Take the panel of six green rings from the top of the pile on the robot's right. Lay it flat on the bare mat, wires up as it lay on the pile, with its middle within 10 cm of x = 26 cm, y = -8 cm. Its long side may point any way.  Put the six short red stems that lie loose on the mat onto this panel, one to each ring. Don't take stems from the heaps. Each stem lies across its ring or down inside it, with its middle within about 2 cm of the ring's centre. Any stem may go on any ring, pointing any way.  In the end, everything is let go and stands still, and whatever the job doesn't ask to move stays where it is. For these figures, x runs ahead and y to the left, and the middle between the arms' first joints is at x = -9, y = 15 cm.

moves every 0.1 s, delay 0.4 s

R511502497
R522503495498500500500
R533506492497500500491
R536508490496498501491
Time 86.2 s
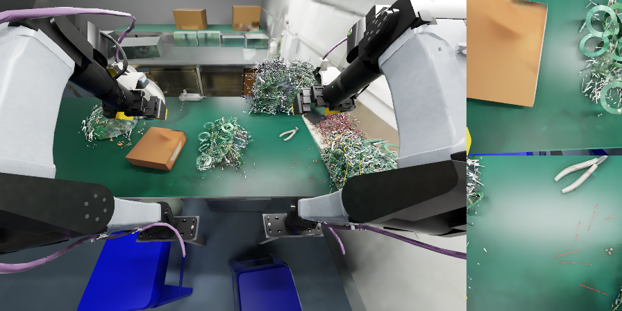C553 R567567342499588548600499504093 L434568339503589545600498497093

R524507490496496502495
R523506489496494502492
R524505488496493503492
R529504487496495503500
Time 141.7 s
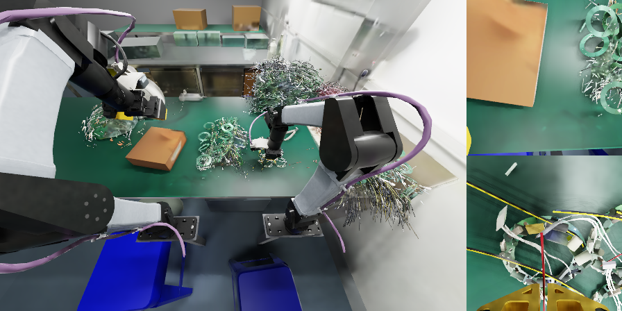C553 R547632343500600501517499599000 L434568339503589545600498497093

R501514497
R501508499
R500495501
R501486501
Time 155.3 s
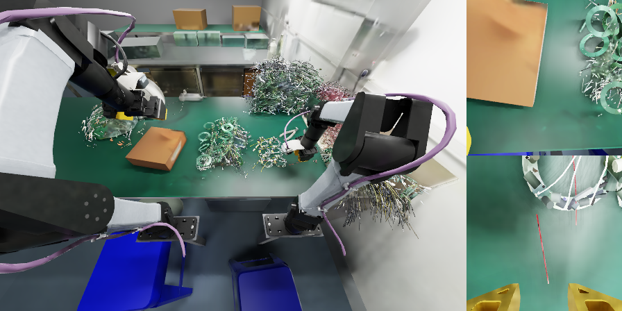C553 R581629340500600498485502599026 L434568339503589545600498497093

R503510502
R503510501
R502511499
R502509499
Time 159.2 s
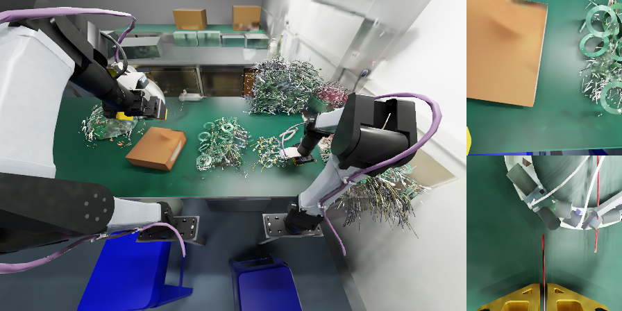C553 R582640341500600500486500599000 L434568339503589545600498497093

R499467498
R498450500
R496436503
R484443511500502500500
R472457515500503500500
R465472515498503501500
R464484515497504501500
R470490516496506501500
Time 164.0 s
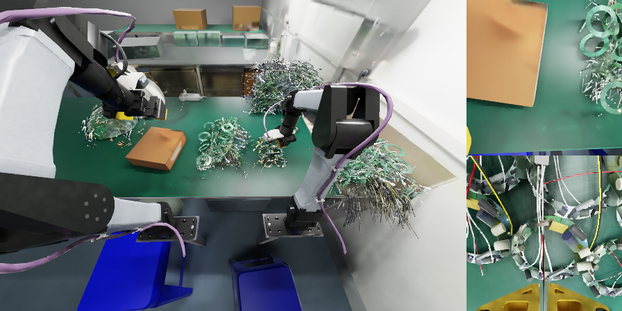C553 R563629358500600497471503596001 L434568339503589545600498497093

R501516500499497500514
R501516499498498500509
R500516498
R500516498
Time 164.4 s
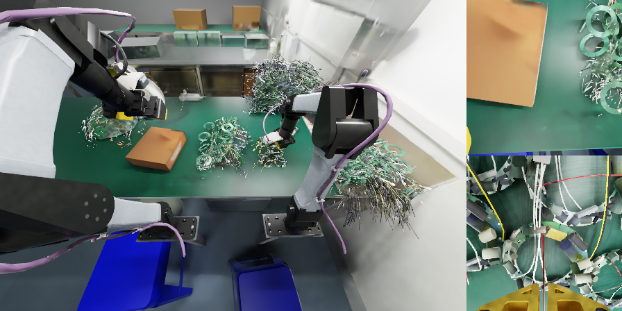C553 R563632359500600500468500595001 L434568339503589545600498497093

R500516497498498500500
R500512497
R500506499
R501492501
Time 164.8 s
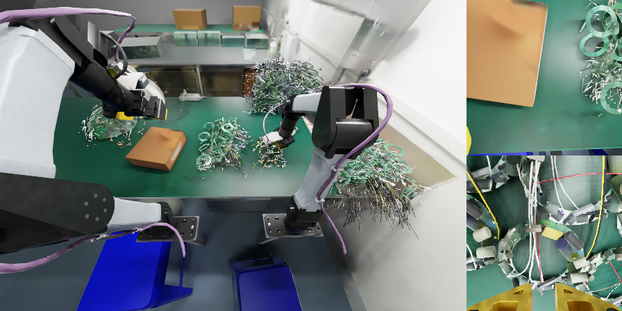C553 R563632360500600501467499594010 L434568339503589545600498497093

R500482501
R501466500
R501450500
R515449500500503498500
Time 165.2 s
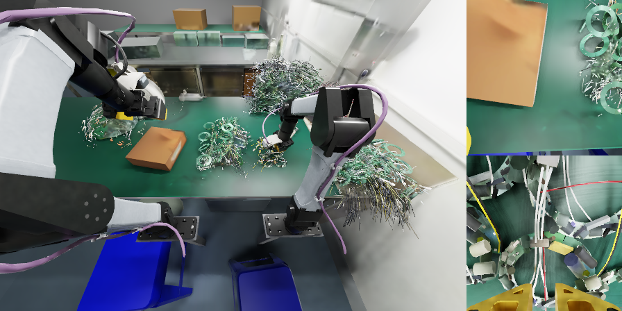C553 R563636359500600499465501594010 L434568339503589545600498497093

R529455496500506496500
R537462493500508495500
R546470492500510493517
R549474496502510491517
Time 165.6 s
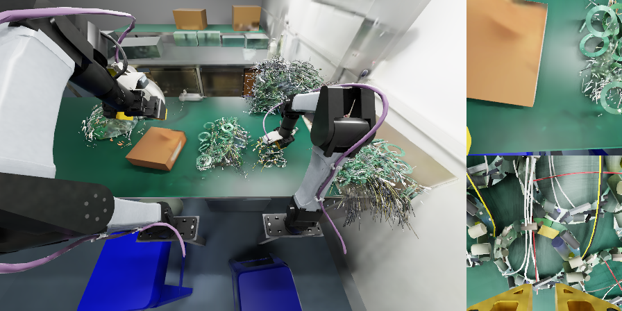C553 R563631361500600500465500594010 L434568339503589545600498497093

R551478498502510490509
R540481498502507492500
R541483499502507492500
R543487500501508492500
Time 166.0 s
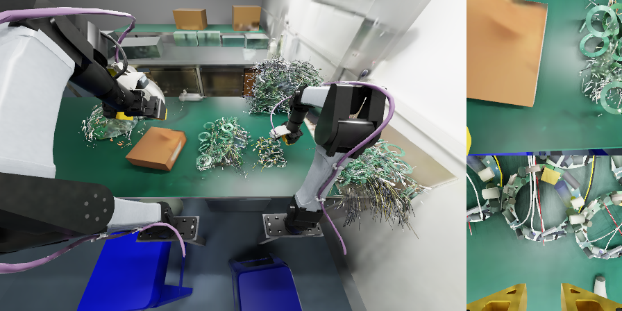C553 R572625362503600500472500596021 L434568339503589545600498497093

R551488503501510491500
R543490503501508492500
R542495502500508491500
R543497503500508491500
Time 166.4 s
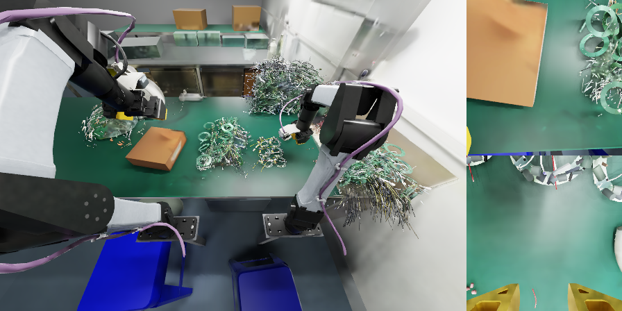C553 R584623362509600502479500598026 L434568339503589545600498497093

R551498506501510490500
R543496506502508491500
R533508505502506492500
R522517505502504494500
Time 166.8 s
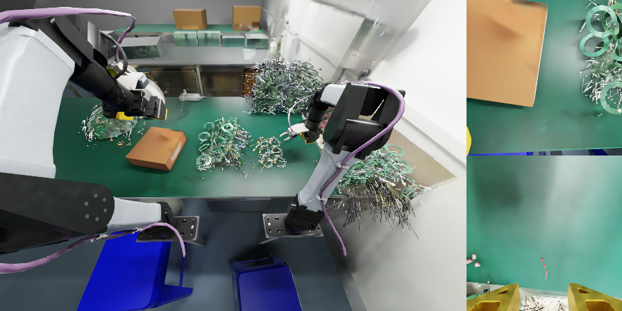C553 R595622363515599501487501599026 L434568339503589545600498497093

R518522504502503495500
R514527500501503496500
R513524499501503496500
R512517501501502496500
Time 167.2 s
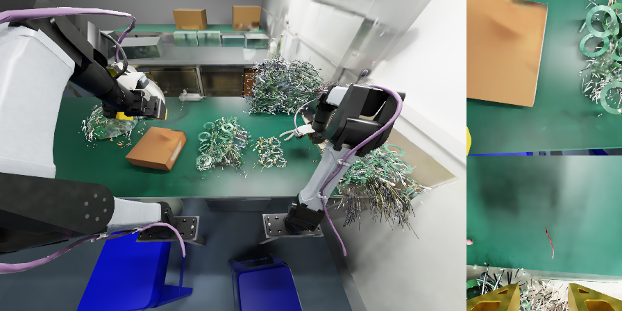C553 R605625364521598500494501600026 L434568339503589545600498497093

R512512501501502496500
R511511500501502497500
R510510498501502497500
R510510498500502497500
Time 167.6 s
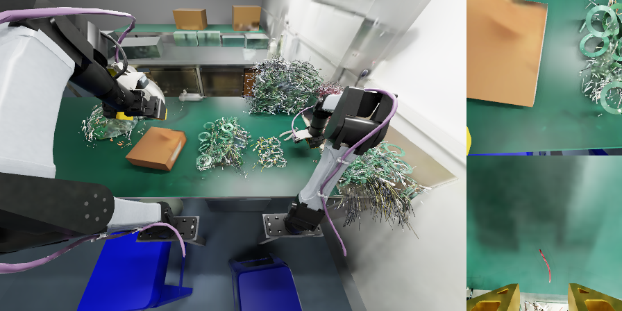C553 R606634364522598500494501600026 L434568339503589545600498497093

R510507497500503498500
R510506498500503498500
R509506497500503498500
R509508496499503498500
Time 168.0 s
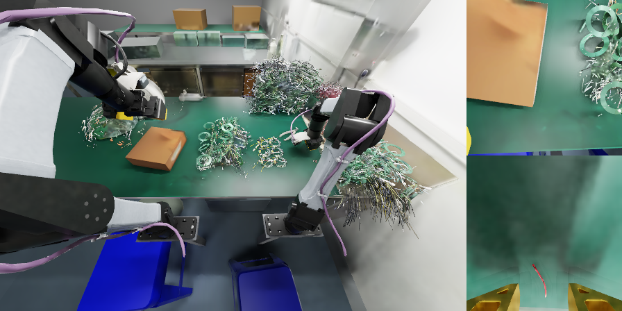C553 R607637365523597501494500600026 L434568339503589545600498497093

R509510495499503498500
R509508495499503498500
R508505495499503498500
R508505494499503498500
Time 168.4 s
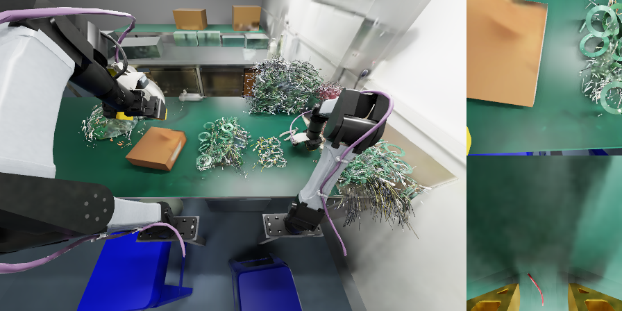C553 R607639365523597502494500600026 L434568339503589545600498497093

R508505494499503498500
R508506494498503498500
R508506493498503498500
R508506494498503498500
R508506494499503498500
R508506494499503498500
R508505494498503498500
R508506494498503498500
R508505494499503498500
R508505494499503498500
R508505494498503498500
R508506493498503498495
R508505494499503498495
R508505494499503498495
R507505494499502499495
R506505494499502499495
